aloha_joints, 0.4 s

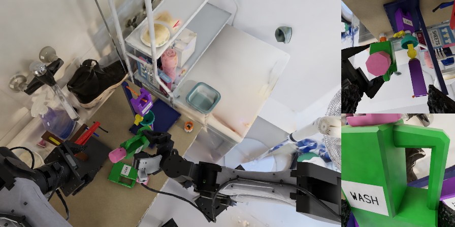R joints 41 55 9 26 24 -43, 270 -9 306, 92 25 -31, 40 -54 74, 82. L joints 18 92 90 -91 39 -70, 285 135 408, 15 -61 -78, 99 4 16, 67. Camera 71 30 987, 32 -23 -92, -58 -81 0
[0.319, 1.610, 1.567, -1.581, 0.679, -1.220, 0.71, 0.720, 0.957, 0.158, 0.455, 0.426, -0.743, 0.88]

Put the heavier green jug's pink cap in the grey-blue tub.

[0.294, 1.611, 1.476, -1.573, 0.739, -1.346, 0.72, 0.716, 0.970, 0.177, 0.450, 0.450, -0.743, 0.44]
